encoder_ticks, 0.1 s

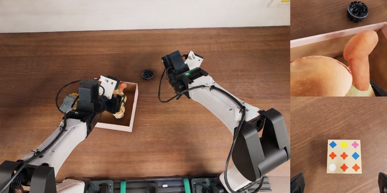R joints 25 106 74 -34 31 47, 416 -153 109, 54 -32 -78, -50 -87 1, 79. L joints -10 85 38 1 17 7, 353 131 86, 59 -41 -69, -45 -88 14, 56. Camera 67 27 788, 37 -1 -93, -4 -100 0
2329,3254,2889,1666,2406,2584,79,1929,3015,2481,2055,2245,2132,56

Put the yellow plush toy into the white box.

2329,3254,2889,1666,2405,2584,80,1931,3030,2474,2054,2260,2136,51
